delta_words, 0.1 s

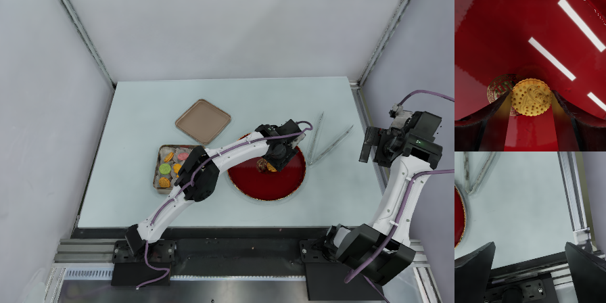R 427 738 397, 15 82 55, 96 0 -27, 85. L 151 931 492, 28 92 27, 67 1 -74, 47. Camera 967, -3 86 51, 100 3 0

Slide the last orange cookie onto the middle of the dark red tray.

R right 0 tipaway 0 L left 18 up 23 away 8 tipaway 1 tipright 1 close 9
